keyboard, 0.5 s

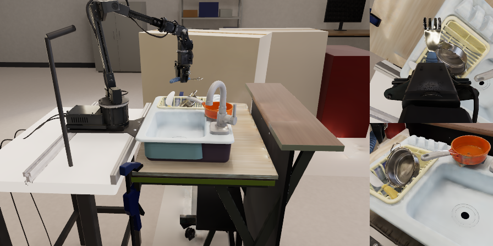R -13 254 1024, -2 100 0, 51 1 -86, 22. Camera 421, 0 39 92, 100 1 0

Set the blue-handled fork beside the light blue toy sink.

> d9 f11 w52 j1 x22
